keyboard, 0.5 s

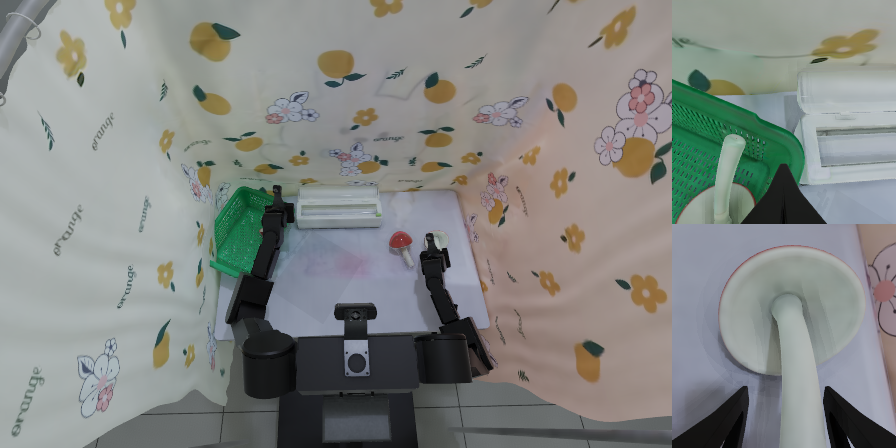R 390 1299 582, 32 71 63, 92 -40 -2, 49. L -191 1177 719, 9 66 74, 100 -8 -4, 0. Camera 1345, 0 88 48, 100 0 0

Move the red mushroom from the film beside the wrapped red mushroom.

R> a3 r6 s3
